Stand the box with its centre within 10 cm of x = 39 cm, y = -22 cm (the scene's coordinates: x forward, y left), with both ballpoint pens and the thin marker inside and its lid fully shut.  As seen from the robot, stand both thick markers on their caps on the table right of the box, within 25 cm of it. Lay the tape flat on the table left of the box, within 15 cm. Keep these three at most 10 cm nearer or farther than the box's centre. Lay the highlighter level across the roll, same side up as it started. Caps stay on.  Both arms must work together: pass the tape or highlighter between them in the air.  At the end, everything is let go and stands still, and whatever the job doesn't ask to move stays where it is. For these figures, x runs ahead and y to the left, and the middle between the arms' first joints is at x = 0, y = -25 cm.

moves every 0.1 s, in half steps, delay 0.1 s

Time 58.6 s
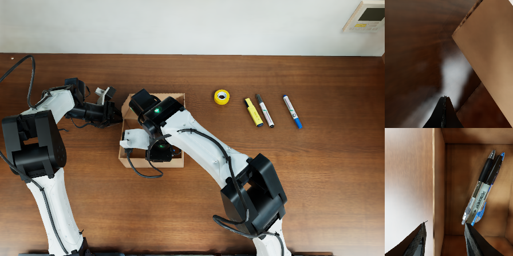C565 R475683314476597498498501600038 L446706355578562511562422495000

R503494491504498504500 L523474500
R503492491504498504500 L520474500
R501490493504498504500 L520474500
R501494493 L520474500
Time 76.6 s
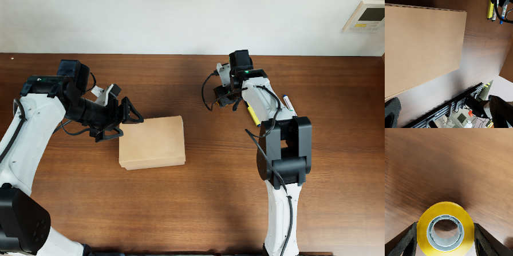C565 R530698375479590539592504540054 L464659325566575504573435519084

R464404451513504552490 L534494522467482479500
R460414447512504554490 L536492521467482479500
R458416445511504555490 L536490524467482479500
R458416443509504556490 L536490524467482479500
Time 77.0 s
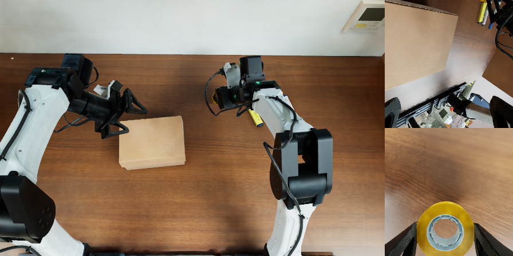C565 R527688368462579547590521538054 L468656328572570501565432534084

R460414444509502556490 L536492524466482478500
R461414443509502556490 L536494521466482478500
R461416440508502558490 L536492521466482478500
R461418437506502556490 L537492522466482478500
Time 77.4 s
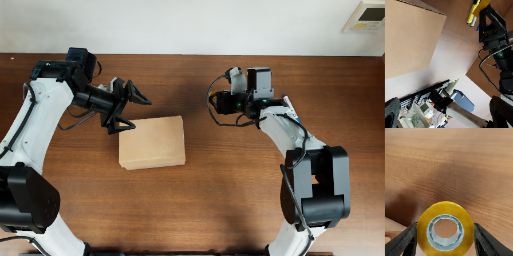C565 R521679361445563554583541537054 L472653331578563500555432549084

R461422437504502557490 L536490524466482478500
R457424441504502557490 L536492526464482479500
R453428443502500555490 L534492528466482478500
R448434447499500555490 L537492528466482478500
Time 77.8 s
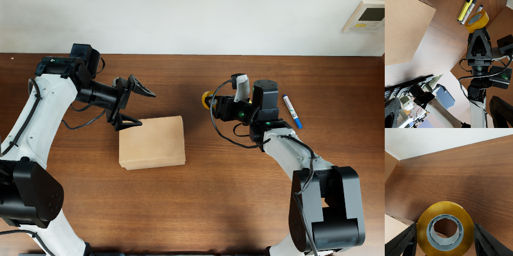C565 R517669354433542561572558538054 L476650334583556499544436563084

R440436447499500555490 L536492526466482478500
R451456458495498540490 L527498518471488483500
R459462462491498535490 L526500517470490485500
R466458469498500534490 L524502518473490485500
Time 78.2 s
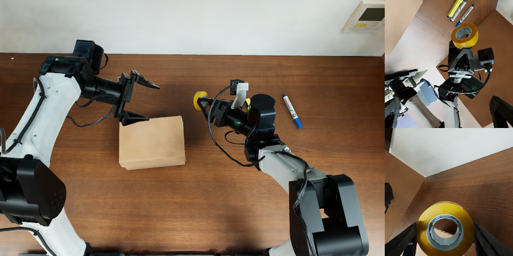C565 R510662348426522564556572540054 L479647337587549500533440573084

R463454469502500533490 L526502519476490485500
R473468476497500523490 L520506514479494488500
R480472483496502518490 L517510508479494490500
R484470485500502517490 L517512508480496492500
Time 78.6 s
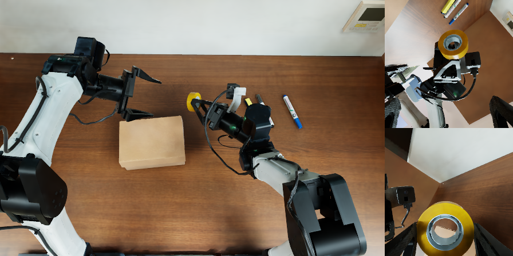C565 R505658345424511564545580540054 L481645339590544502526443578084

R481470485503502517490 L517514508480496492500
R483476486502502516490 L517514508481496490500
R484480487502502513490 L516514510483496492500
R484484487500502511490 L516518504482498493500
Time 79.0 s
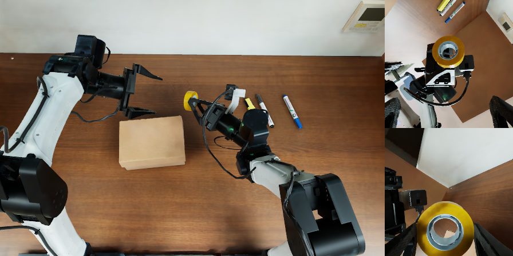C565 R503654343424503564539582542054 L482644341591541503522445581084

R484486487500502511490 L516520501482498493500
R487490490499502510490 L514520503484500493500
R494496494497502506490 L511522500486500495500
R497500497 L510526498487502496500
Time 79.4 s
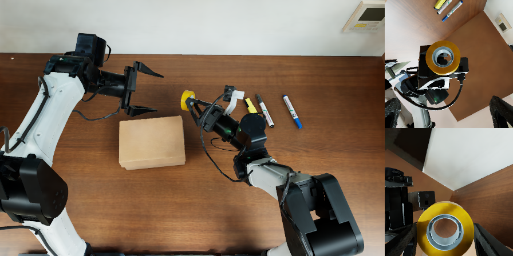C565 R501652342424498565534584542054 L483643342592540504519447583084

R496500496 L510526498487502496500
R496500496 L508526497489502497500
R496500496 L508528497489502497500
R496498496 L507526498489502497500
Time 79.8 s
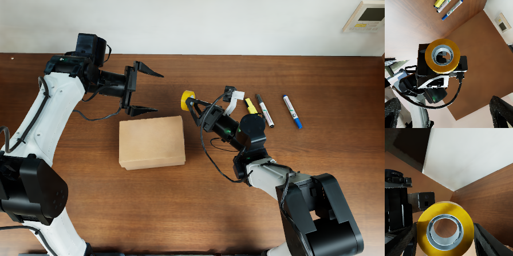C565 R501652342424499565534585541054 L484643341592539503519449584084

R497498497 L504522501493502499500
L503512500
L501504499
R500496500
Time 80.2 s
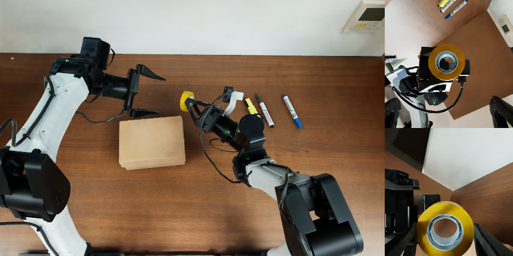C565 R501653342424499565534585541054 L484646341592538501519452586084

R499496499
R500496497
R501496499
hold
R500496500
R500496500 L520516505
R500496500 L537530511
R500496500 L540534505494498500500
R500496500 L535530501489496503500
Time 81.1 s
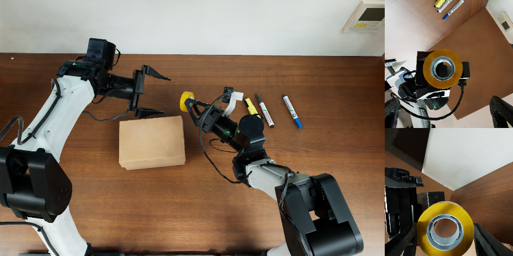C565 R500653342424499565534585541054 L489648343593537501519447583084

R500496500 L527526504487494504500
L524522504492496506500
L521522504493496504500
L516524507493496504500
